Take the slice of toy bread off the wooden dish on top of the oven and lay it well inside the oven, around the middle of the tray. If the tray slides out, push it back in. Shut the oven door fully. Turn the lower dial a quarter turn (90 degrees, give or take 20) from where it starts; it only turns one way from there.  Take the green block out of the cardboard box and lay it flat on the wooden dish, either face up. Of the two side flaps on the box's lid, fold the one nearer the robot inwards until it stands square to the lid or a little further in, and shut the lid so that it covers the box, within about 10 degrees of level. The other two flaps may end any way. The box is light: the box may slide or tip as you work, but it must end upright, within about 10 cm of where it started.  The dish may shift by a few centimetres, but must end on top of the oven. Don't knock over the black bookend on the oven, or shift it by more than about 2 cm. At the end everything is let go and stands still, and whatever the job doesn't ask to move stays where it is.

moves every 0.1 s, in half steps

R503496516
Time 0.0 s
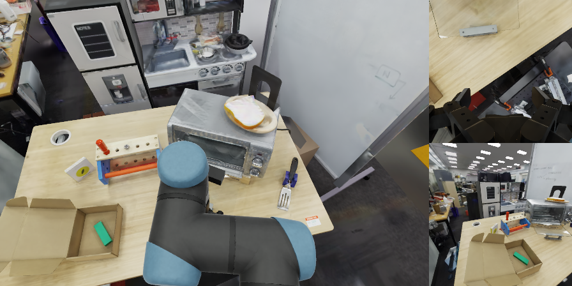C557 R490652291500600499593500462085

R514486556506502497500
R532472620513504495500
R556460695521508492500
R582454768528510489500
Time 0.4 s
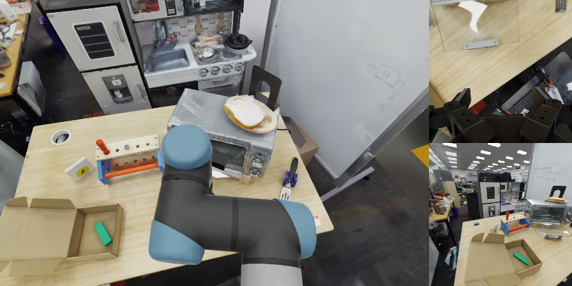C557 R494649304502600503592500461085

R572464727524508489500
R592470768528510487500
R572482700521508490500
R596490745524510487500
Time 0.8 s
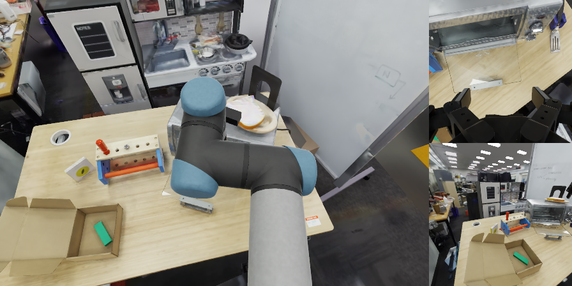C557 R503645334507599514590500457085

R619502783530512484500
R602506735524510487500
R621520760528512485500
R592520688519508490500
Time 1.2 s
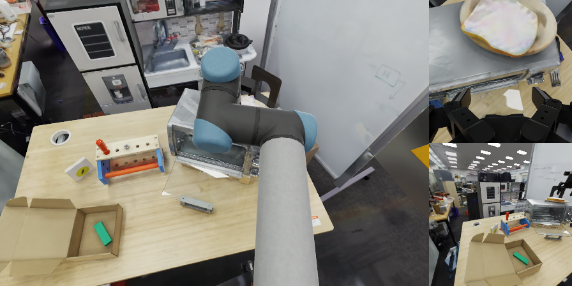C557 R516645364513596525588500453085

R607530704522510488500
R613540703522510488500
R613544695522510488500
R597542661518510488500
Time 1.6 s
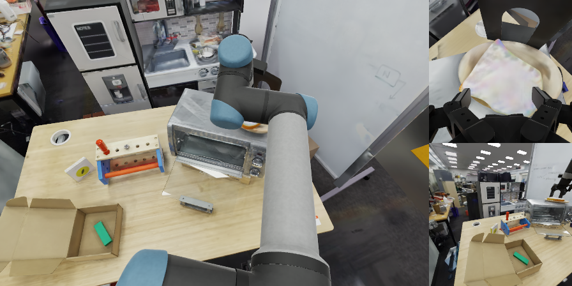C557 R528648388519593533587500450085

R569532609511506492500
R543522565505504495500
R524514532
R513510516
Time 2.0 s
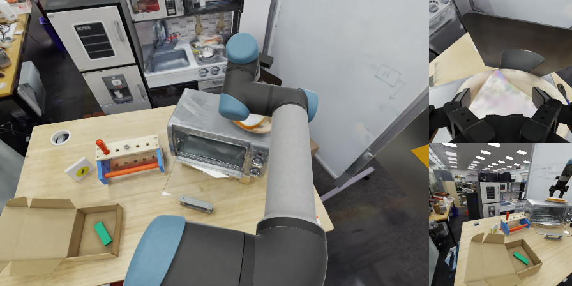C557 R535651398522591536585500448085

R507508507
R505506503
R502504502
hold
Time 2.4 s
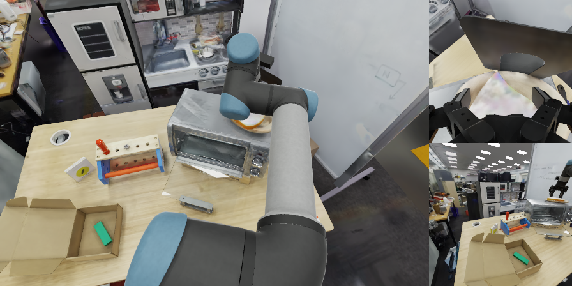C557 R535652399522591536585500448085

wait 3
R500508502
R503516508
R506522511
R507528515
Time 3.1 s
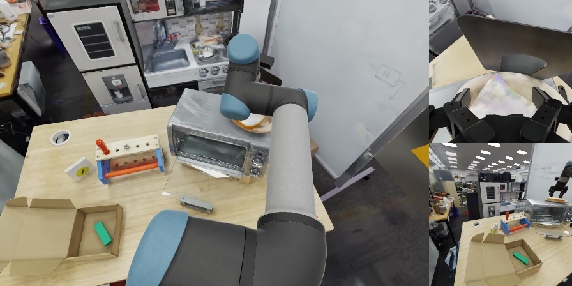C557 R536653400522591536585500448085

R506532513
R506534511
R503536508
R501536504
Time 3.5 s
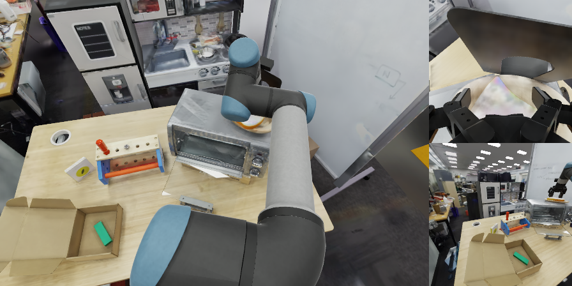C557 R537657401522591536585500448085

R495530493
R488522482
R483514473
R478506468
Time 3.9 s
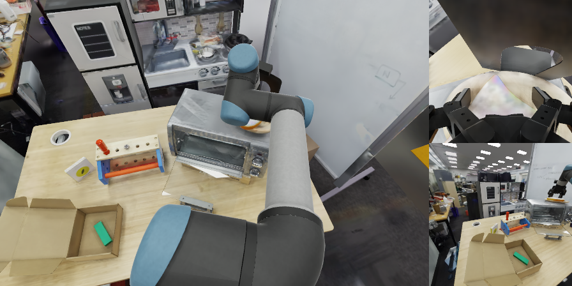C557 R536660400522591535585499448085

R475500464
R475498462
R475496462
R472496460
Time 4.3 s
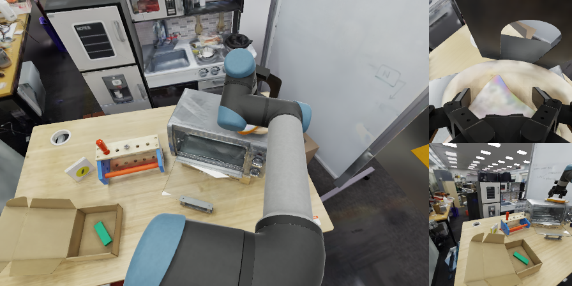C557 R534661396522591535585499448085

R475476462
R475458464502498500500
R479448461504490487489
R482446457505482475489
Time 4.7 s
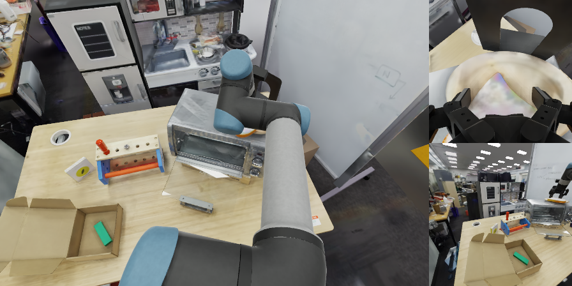C557 R531657392523590536586498449085

R485448452506474464479
R487452450506468456479
R486454448507464452474
R486456446507462450479
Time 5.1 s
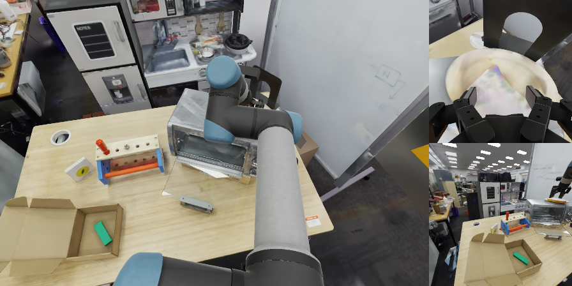C557 R530652386533585541590485460067

R486460448507464452478
R487464450508466454482
R487470452506468456483
R487474454506470458489
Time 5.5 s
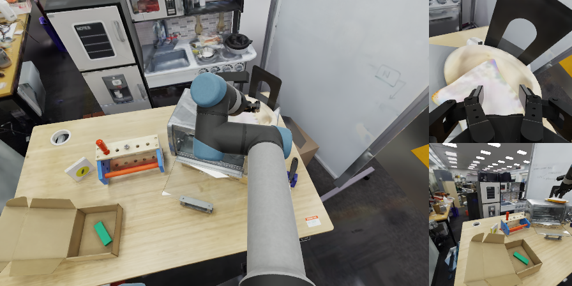C557 R529648381542576549590468472048

R487480454506470458490
R487484454507470460493
R485490454505470460495
R485494452505472460500
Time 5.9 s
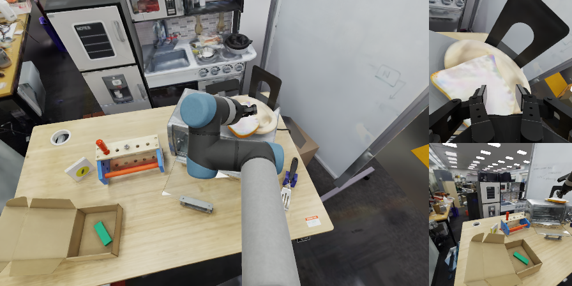C557 R528646376548567556587453483041

R485498452505472462500
R485500452505472462500
R485500452505472462500
R485500452505472462500
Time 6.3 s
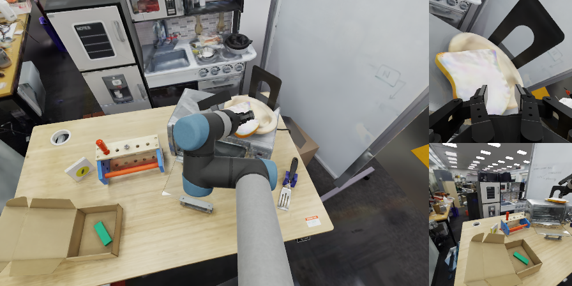C557 R526647370551558563580440491039

R485500452505472462500
R485500452505472462500
R485500454505472462500
R485500454505472462500
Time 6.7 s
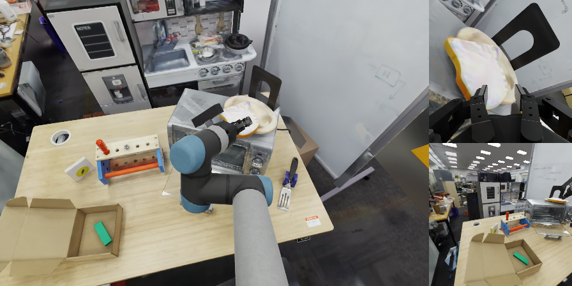C557 R525647365552549570570428499039

R483500452508474464500
R483502452508472464500
R485500462505480473500
R486504466505478471500
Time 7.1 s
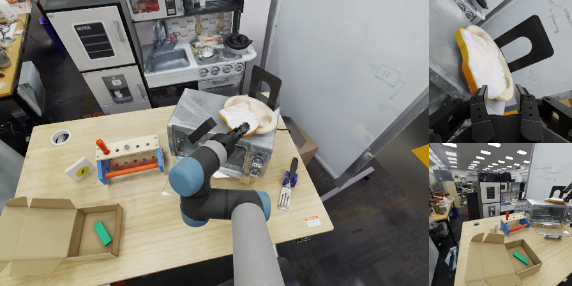C557 R524647360550540577558419504039

R488506468504476469500
R491506473503480473500
R492514479504476469500
R493518485504476467500
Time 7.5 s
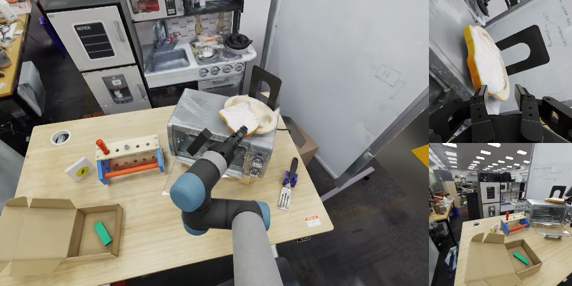C557 R523648357548532582548412507039

R494520489504476469500
R497522492504478469500
R497522494503478471500
R497522496503480473500
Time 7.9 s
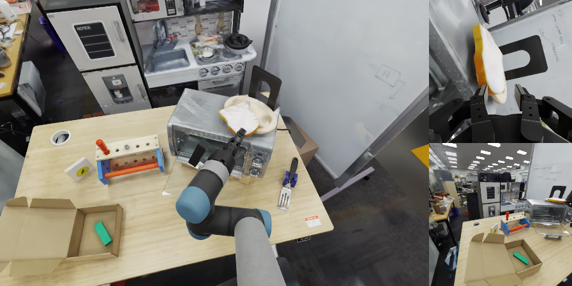C557 R522651356543525587535407510039

R497520496504480475500
R497516496503486481500
R497514496503486483500
R498514498501488484500
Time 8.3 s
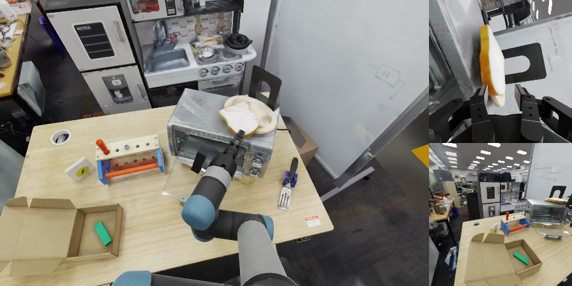C557 R522652356539520590526404510039

R498514498501488484500
R498514498501488484500
R498514498501488486500
R498512498502490487500
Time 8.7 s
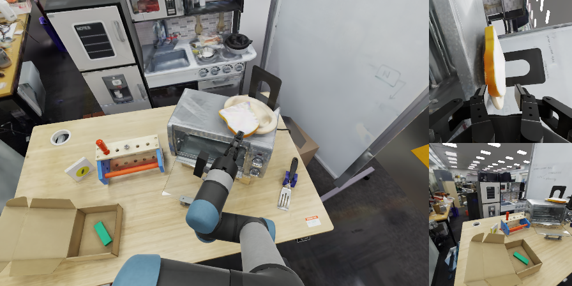C557 R522654356536517592519402511039

R498512498502490487500
R498510498502492491500
R498508498501494492500
R498508498501494492500
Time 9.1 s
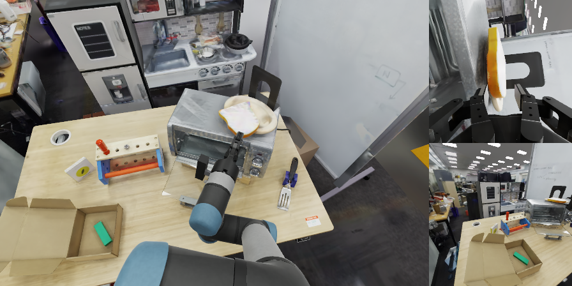C557 R522655356534515593514402511039

R498508498501494492500
R498510498500492490500
R498510498502492489500
R497510496502492489500
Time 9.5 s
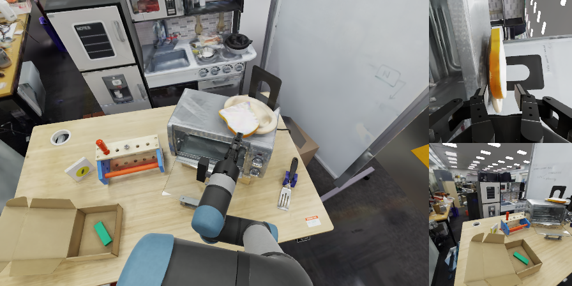C557 R522656357532513594510401511039

R497510496502492489500
R497508496500492490500
R498508498500492490500
R498508498501494492500
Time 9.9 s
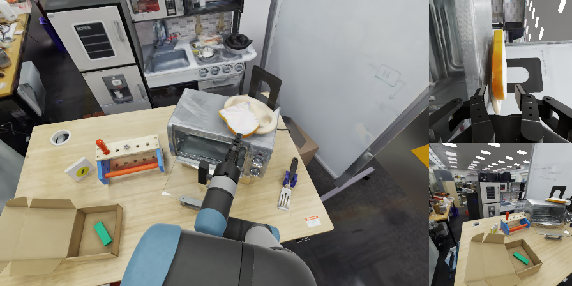C557 R522657356530511595505401510039

R498506498501494494500
R498504498
R498502498
hold
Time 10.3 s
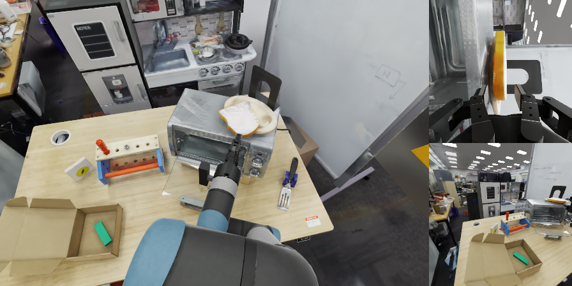C557 R522657357528510595503401510039

hold
hold
hold
hold
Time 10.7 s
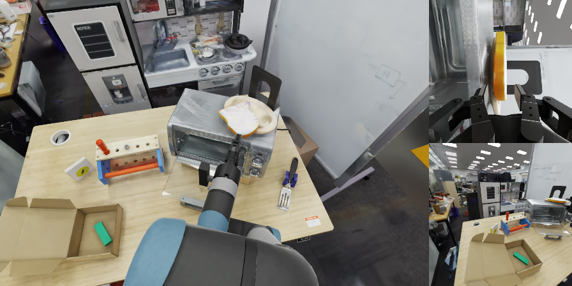C557 R522657356528510596503401510039

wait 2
R502496510
R503490518
R507490527
R509490535
R509492539
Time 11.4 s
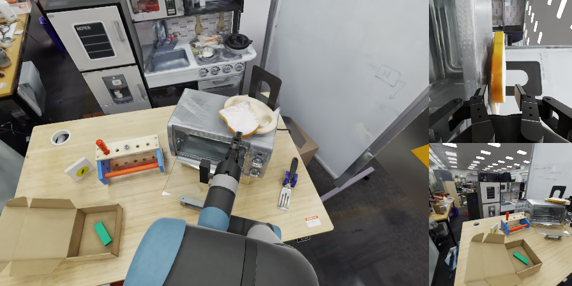C557 R522657359528510596503401510039

R512496543
R512498543
R512500545
R511500539500500500494
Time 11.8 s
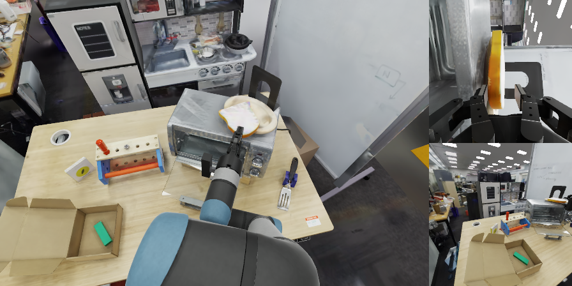C557 R523656364528510596503401510039

R510502535500500500494
R509504529500500500489
R509506525500500500489
R505504517500500500464
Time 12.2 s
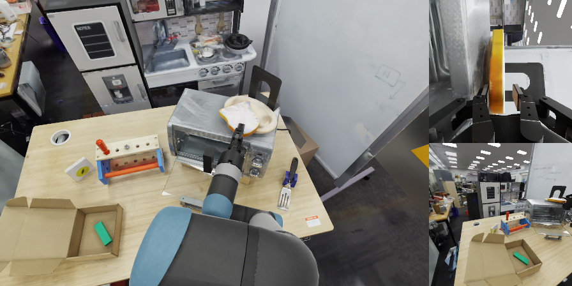C557 R525657367528510596503401510032

R504504511500500500467
R501502506500500500470
R501500504500500500472
R500496502500500500480
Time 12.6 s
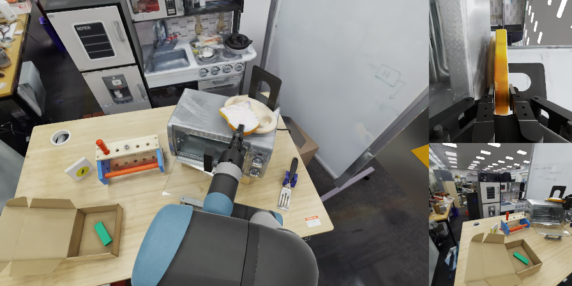C557 R525657368528510596503401510017

R500492502500500500483
R500480498500500500483
R499468496500500500484
R491458485
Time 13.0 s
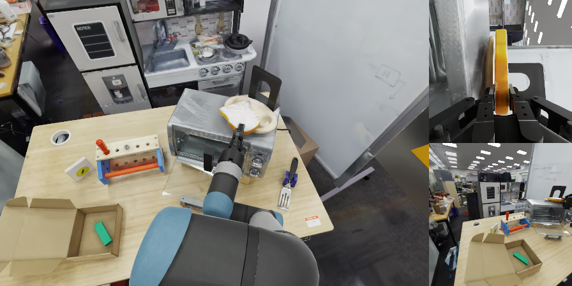C557 R525656368528510596503401510017

R483452475
R475452464
R467452455
R465456452
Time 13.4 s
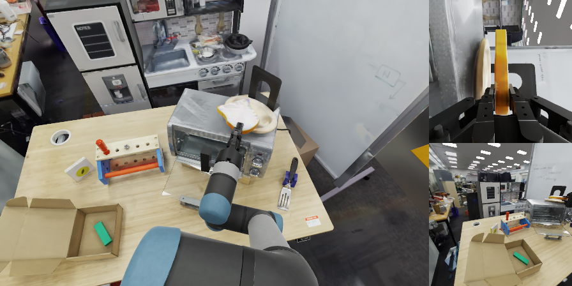C557 R522650364528510596502401510017

R465458452
R473468462
R481478473
R489486484
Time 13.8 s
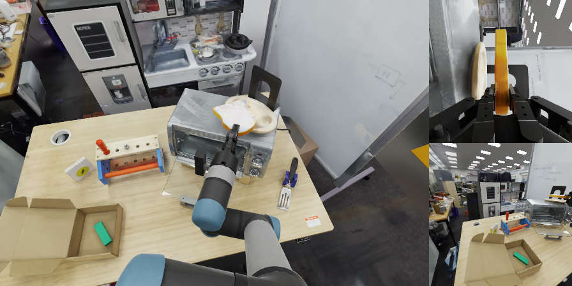C557 R519646360528510596502401510017

R494492491
R497496494
R497496496
R498498498
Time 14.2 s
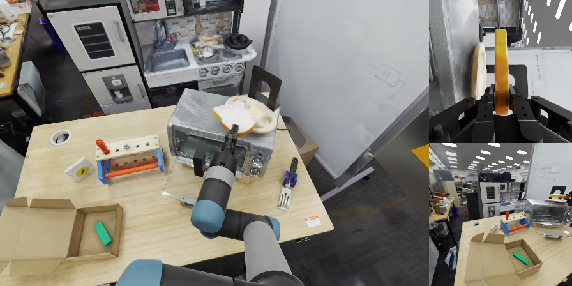C557 R519646359528510596502401510017

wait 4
R494502491
R490506481
R485508472
R481510465
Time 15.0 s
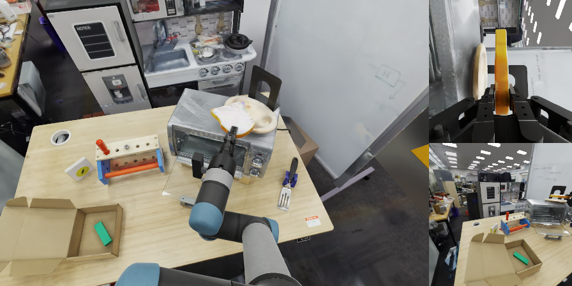C557 R517646357528511596503401510017

R479510461498500500490
R476512460
R476512460
R476512460
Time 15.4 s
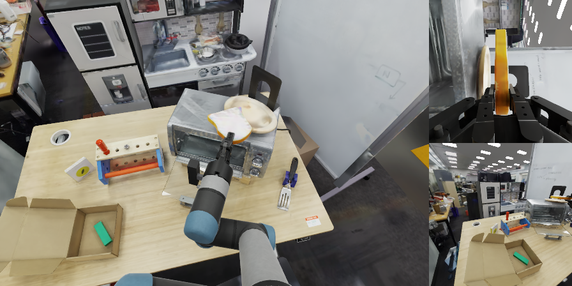C557 R515648352528511595503401511017

R476512460
R476512460
R476510460
R476510460
